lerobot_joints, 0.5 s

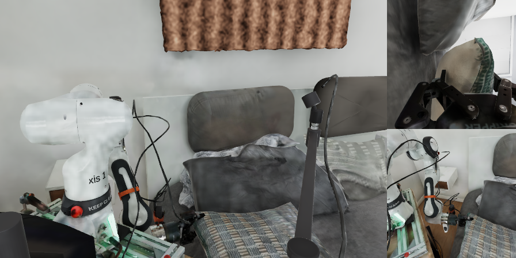R joints 43 89 -15 -124 -107 98 -48, 381 -168 112, 79 -61 -3, -3 -10 99, 79. Camera -457 -546 830, 84 43 -33, 45 -89 0
{"j1.pos": 42.8, "j2.pos": 88.8, "j3.pos": -15.5, "j4.pos": -124.0, "j5.pos": -106.8, "j6.pos": 97.5, "j7.pos": -47.9, "grip.pos": 89}

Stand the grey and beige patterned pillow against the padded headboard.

{"j1.pos": 41.3, "j2.pos": 68.2, "j3.pos": -22.1, "j4.pos": -140.8, "j5.pos": -120.4, "j6.pos": 105.6, "j7.pos": -40.2, "grip.pos": 45}
